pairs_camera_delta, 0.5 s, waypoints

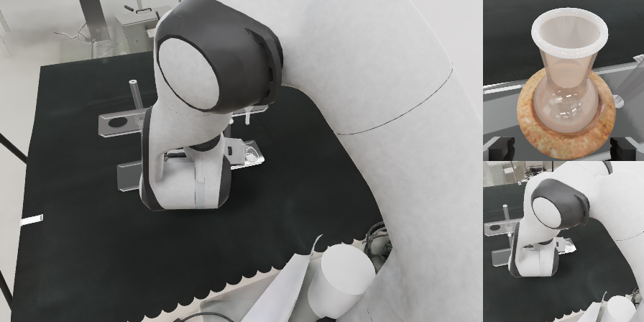R -95 8 876, -7 21 98, 100 -5 9, 76. Camera 657, 3 -71 -71

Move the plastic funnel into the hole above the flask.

position x=+15 y=+21 z=-59 rotation rx=-9.8 ry=-13.0 rz=-19.6 grip=+2
